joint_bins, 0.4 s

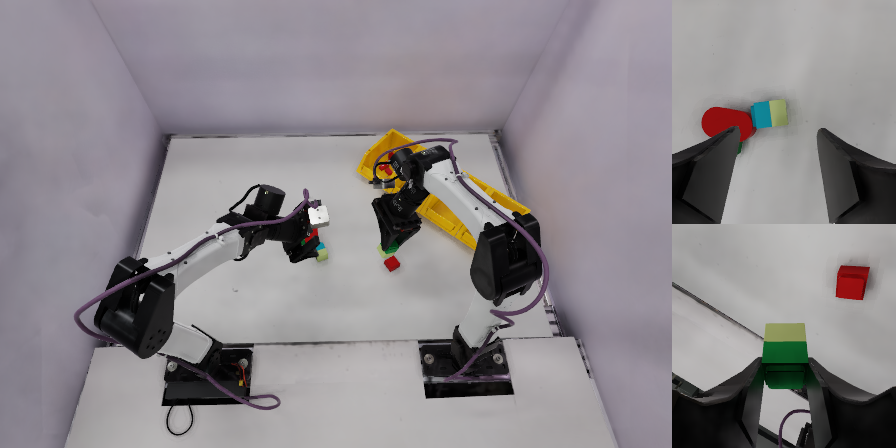R joints 21 102 88 -75 -23 -1, 251 -134 150, -12 37 -92, 37 -84 -39, 31. L joints -31 84 52 -16 33 35, 275 56 120, 21 -76 -62, -97 -23 -5, 64. Camera -171 6 947, 51 -1 -86, -2 -100 0

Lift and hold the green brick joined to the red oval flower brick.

145 127 105 159 165 129 0 161 186 185 88 136 178 172
